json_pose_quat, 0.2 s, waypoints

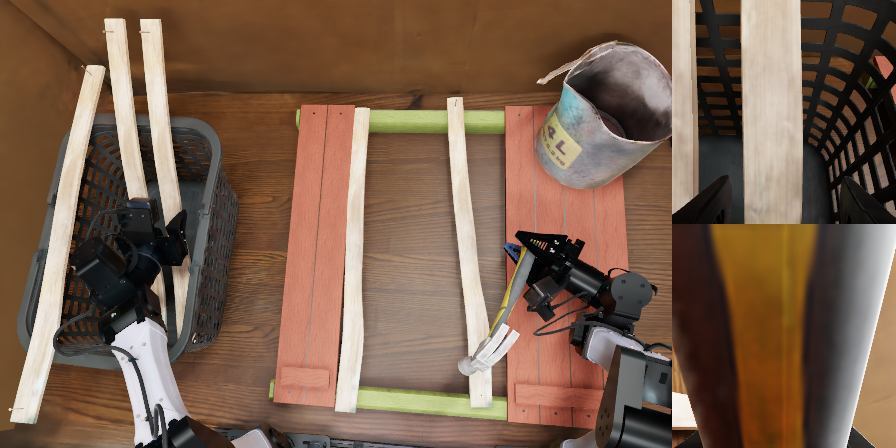R 380 -177 178, 53 85 2, 39 -26 88, 36. L 409 439 225, 87 -3 -50, -3 -100 1, 52. Camera 156 7 1128, 26 13 -96, 4 -99 -13
{"right": {"position": [0.380, -0.177, 0.178], "rotation": [0.024, 0.353, 0.606, 0.712], "gripper": 0.036}, "left": {"position": [0.409, 0.439, 0.225], "rotation": [0.014, 0.866, -0.010, 0.500], "gripper": 0.052}}

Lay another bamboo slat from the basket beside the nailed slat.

{"right": {"position": [0.380, -0.177, 0.169], "rotation": [0.011, 0.367, 0.607, 0.705], "gripper": 0.000}, "left": {"rotation": [0.014, 0.866, -0.009, 0.500]}}
